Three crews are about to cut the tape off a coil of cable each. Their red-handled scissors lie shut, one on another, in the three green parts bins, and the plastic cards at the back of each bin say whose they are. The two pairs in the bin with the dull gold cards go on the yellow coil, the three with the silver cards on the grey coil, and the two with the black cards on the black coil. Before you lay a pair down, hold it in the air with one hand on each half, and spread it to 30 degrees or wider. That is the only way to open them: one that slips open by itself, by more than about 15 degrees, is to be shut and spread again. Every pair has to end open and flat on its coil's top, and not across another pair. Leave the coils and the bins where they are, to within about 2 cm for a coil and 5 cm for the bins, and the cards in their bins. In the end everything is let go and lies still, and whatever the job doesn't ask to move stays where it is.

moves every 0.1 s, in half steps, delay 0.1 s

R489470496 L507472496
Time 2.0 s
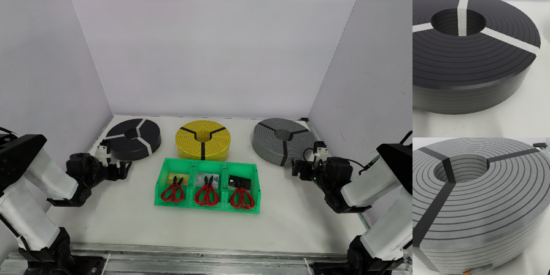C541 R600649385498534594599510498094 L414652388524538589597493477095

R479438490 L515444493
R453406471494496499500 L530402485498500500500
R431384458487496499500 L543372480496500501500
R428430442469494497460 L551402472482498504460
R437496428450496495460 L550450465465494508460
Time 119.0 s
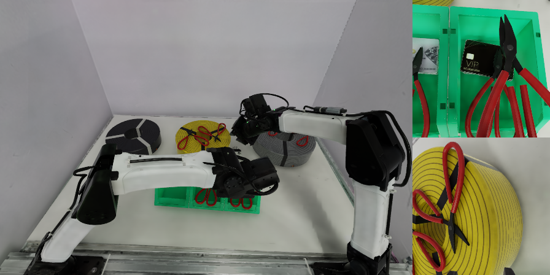C541 R530633405463574556575560471031 L525634344516580558599489488008

R486438427514470507500 L447438538509494502493
R490450424511468506500 L434454547510492510493
R496458407509466502500 L424460555512490516493
R494454424511470504500 L435456549513492512493
R493448420511470504500 L440450546514492509493
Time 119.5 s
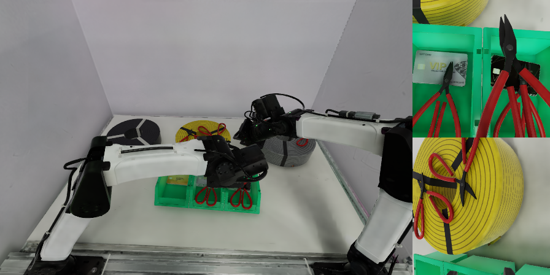C541 R531626391454572553577561483031 L517631350509580559600494492008

R495456413509468502500 L443448541516494509493
R500466398506466501500 L440446544516494509493
R500472414504470501500 L450448535514496507493
R499468412504470501500 L465446526513496501493
R501472412504470501500 L480444519514498497493
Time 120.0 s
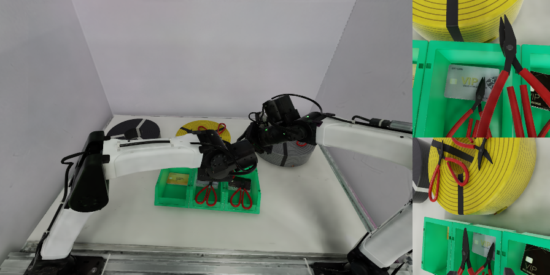C541 R531618377446568549578563498031 L507632357498580560600505497008

R504480405502468500500 L486446511513500495493
R503478409502470500500 L490446508513500495493
R502478424502474500500 L490446508513500493493
R500486434502476500500 L493448508511500494493
R499494441500480498500 L493462508507500494493
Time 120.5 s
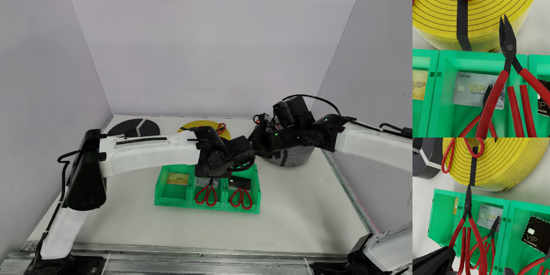C541 R532614365440567543577563509031 L505629359497578563600505498008

R501496449500482500500 L499484504
R500494453500484500500 L502504502
R501494457502484502500 L504512499
R499492459502484502500 L504512499
R497494460502484502500 L504512499
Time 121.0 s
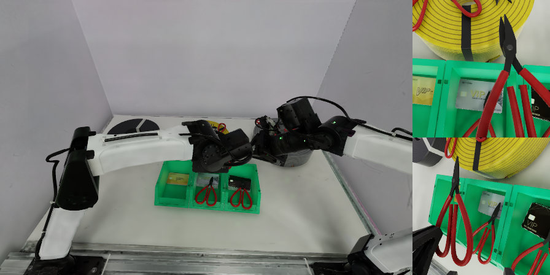C541 R533613359438568540577562513031 L505624360499576565600503498008

R498492464500486502500 L504512499
R497496468500488500500 L504512499
R498496474500488500500 L504510499
R497498476500490502500 L504510499
R498496480500490502500 L502510500
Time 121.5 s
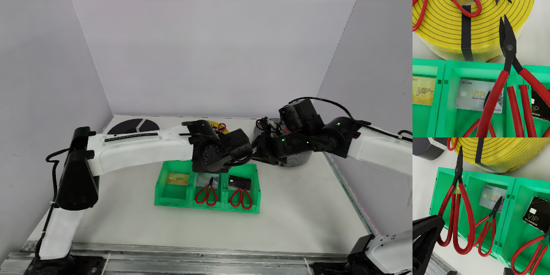C541 R533612356438568538577562515031 L505624360499576565600503498008

R496494480502490502500 L502510500
R496494480502490502500 L502510500
R497496484502492502500 L504508499
R497498488 L502506500
R499502494 L502504500
